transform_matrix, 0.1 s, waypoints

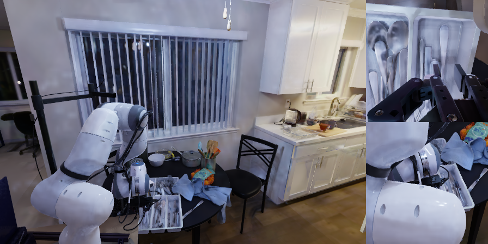R 161 398 80, -1 0 -100, -100 4 1, 25. Camera 238 -502 926, 18 94 -29, 98 -19 0
matrix: -0.043 -0.999 -0.005 0.161 -0.999 0.043 0.002 0.398 -0.002 0.005 -1.000 0.080; gripper: 0.025

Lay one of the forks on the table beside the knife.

matrix: -0.059 -0.998 -0.001 0.156 -0.998 0.059 -0.003 0.387 0.003 0.001 -1.000 0.063; gripper: 0.024
